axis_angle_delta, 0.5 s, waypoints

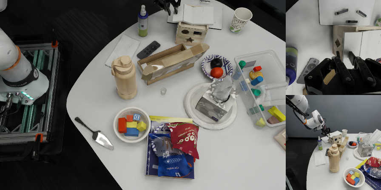R 659 322 152, 41 -11 -91, 88 -20 42, 30. Camera 468 -476 909, 3 43 -90, 100 -6 0

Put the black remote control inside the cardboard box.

position: -0.2 0.1 1.8; rotation: 0.85 -0.22 0.49 1.1; gripper: 3.0
